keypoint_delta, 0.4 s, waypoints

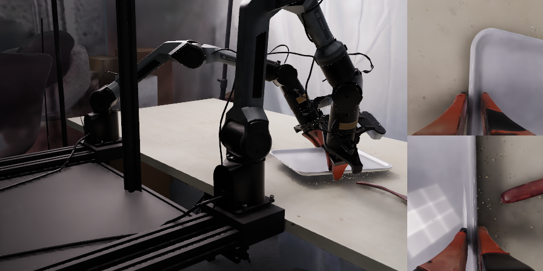R 306 346 1000, 8 92 39, 24 36 -90, 10. L 328 348 1201, 49 85 -21, 28 -38 -88, 11. Camera 377, 0 26 97, 100 0 0

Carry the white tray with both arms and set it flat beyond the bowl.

R503490502507502493503495512 L500487502502501511508492491
